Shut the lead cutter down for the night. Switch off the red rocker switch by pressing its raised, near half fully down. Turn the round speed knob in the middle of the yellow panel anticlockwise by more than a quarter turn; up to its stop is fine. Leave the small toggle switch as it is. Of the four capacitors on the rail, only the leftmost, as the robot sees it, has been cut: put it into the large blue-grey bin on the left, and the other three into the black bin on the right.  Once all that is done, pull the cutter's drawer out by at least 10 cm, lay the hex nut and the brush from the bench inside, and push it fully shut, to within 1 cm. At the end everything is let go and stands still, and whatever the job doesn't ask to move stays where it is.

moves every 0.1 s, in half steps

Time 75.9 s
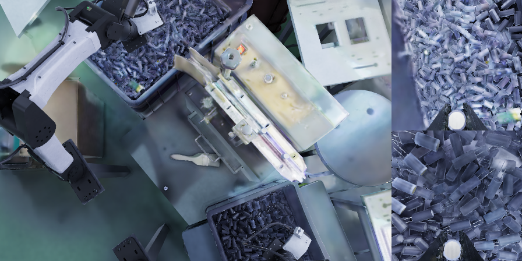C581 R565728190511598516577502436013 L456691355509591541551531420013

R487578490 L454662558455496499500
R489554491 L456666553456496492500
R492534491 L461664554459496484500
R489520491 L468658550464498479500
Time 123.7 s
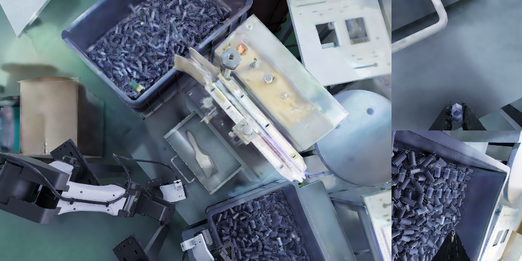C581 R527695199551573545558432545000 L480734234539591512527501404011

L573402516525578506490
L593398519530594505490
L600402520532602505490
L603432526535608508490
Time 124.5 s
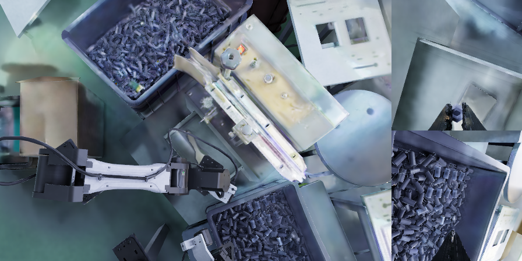C581 R527695199551573545558432545000 L520716250547588507452533419011

L551500501518574505490
L521496488507552504490
L502496482501536504490
L493494481497524506490
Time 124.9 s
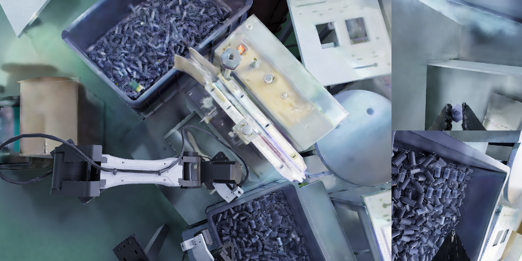C581 R527695199551573545558432545000 L526717251547588504435538434011

L493494481496516504490
L495492483494512503490
L495492483493512501490
L495492486494510503490
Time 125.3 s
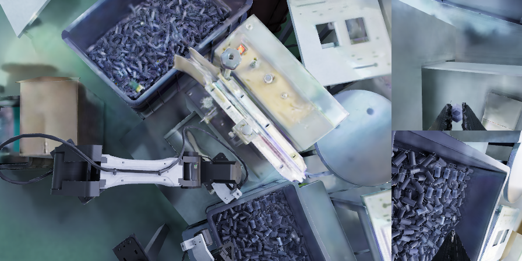C581 R527695199551573545558432545000 L525717250546589501432536437011

L497492491496506501490
L500492494
L500494497
L500494500
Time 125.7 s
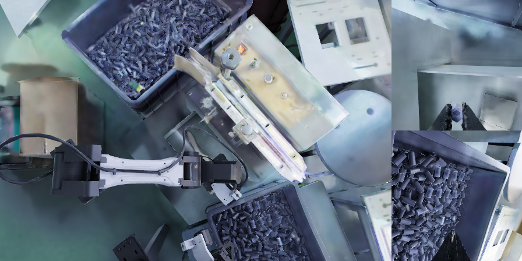C581 R527695199551573545558432545000 L525717249545589499430534438011

L501494501
L501494501
L501494501
L501494501
L501494501
L501494501
L501496501
L501494501
L506518506
L511542512
L515570516
L519598517500498497490
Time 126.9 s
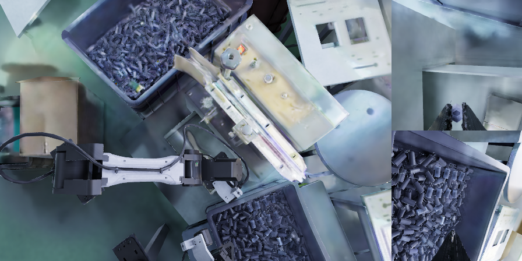C581 R527695199551573545558432545000 L527719251546589499431535436011

L512612513
L507608507
L504588504
L503572500
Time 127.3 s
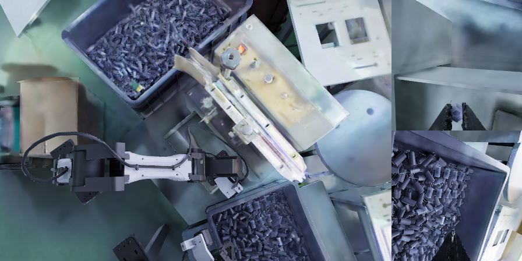C581 R527695199551573545558432545000 L528730253546589500432535436011

L499558499
L494550497
L492544497
L489544497
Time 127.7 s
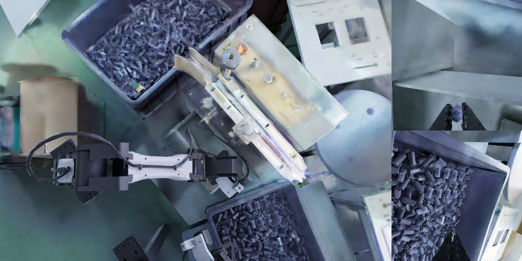C581 R527695199551573545558432545000 L530731253548588500433537436011

L486544497498502504514
L486540497500502506513
L490524498500502503510
L499506499
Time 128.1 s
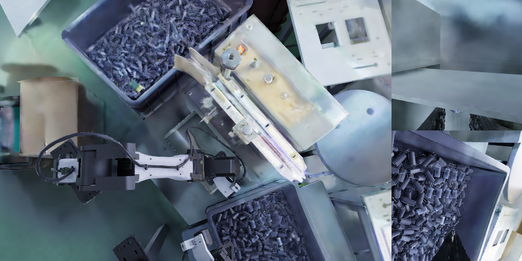C581 R527695199551573545558432545000 L527737252546589500431535437023

L500468497
L497440494
R488508520500496500500 L493402493
R478516541501494501500 L492366491
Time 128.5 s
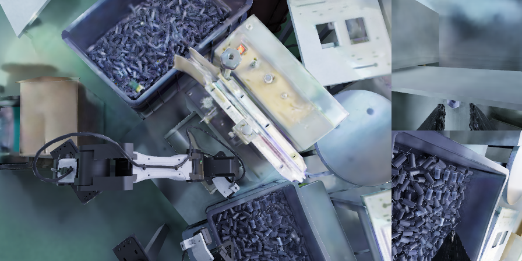C581 R526695201550573547557432546000 L526734252545589499431534437023

R457532571503492503500 L479362501499498499517
R444546587504494504500 L466378511499496499517
R433552595507498502500 L419408531496490507509
R436550595510504499500 L376434550493484515500
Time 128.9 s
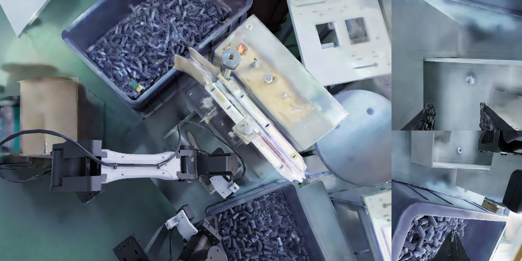C581 R513704219539575553551434555000 L522718255548588500433536435039

R446556579511514495500 L343446573483476522500
R459560564511522495500 L340442582474472522500
R477576536509534495500 L344436583466466519500
R487584518504540493500 L343436576461462518500
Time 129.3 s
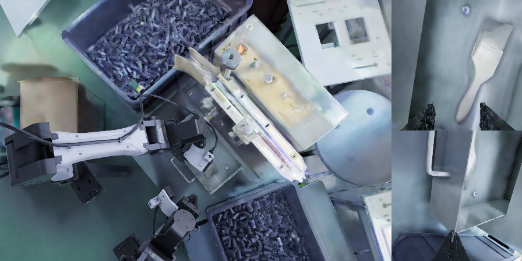C581 R500717230536577553551436558000 L500710272541591498444523420039

R500576500506544489500 L344442563459460515500
R506566494506542486500 L348448552457458513500
R525538501512536483500 L374458527463466511500
R538520511514530486500 L398464509467474509500
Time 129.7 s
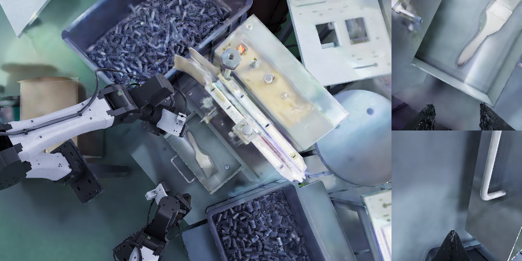C581 R496731229542580544556440557000 L482704287542591495465511407039

R548504518517524486500 L434476483476488507500
R545502521514518489500 L458484471481496507500
R538494516513514490500 L471486467487500507500
R532484513513514490500 L477486470490502504500
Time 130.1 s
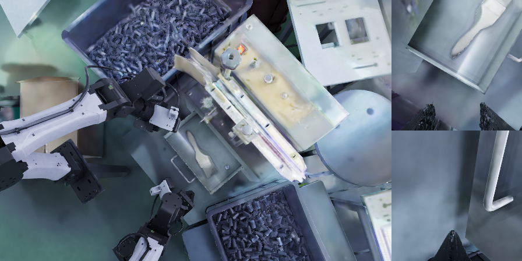C581 R499735231546577544557437552000 L477703288541591490469504405039

R528480509511512492500 L478486474493502504500
R525484503510512493500 L479486476493500504500
R521488499507512496500 L481488480494500506500
R520490498506512494500 L486494486496500504500
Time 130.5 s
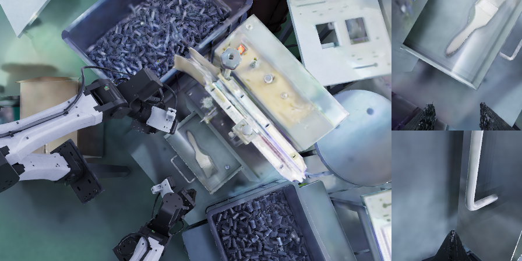C581 R501733232548575546557434549000 L475701286540591489469502405039

R516494496504510496500 L490500490
R511496497503506497500 L496500496
R506498497
hold
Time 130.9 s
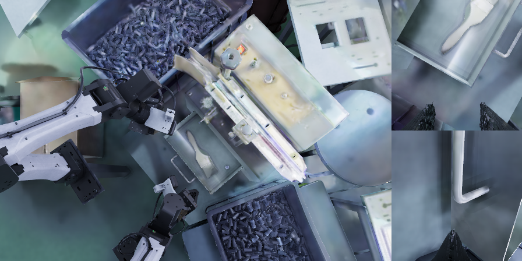C581 R503732232551573545557432546000 L474701285539591487469500405039

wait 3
R506502506
R512504513501500499500
R521506519
R524504525503498497500
